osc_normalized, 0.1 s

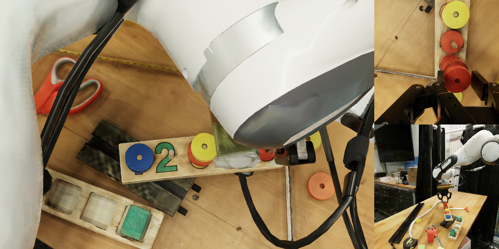R 646 -112 83, -13 0 -99, 68 73 -9, 35. Camera 461 -134 677, 20 17 -96, 64 -76 0

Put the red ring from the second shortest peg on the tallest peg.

[-0.002, 0.001, -0.007, 0.000, 0.000, 0.000, 0.43]
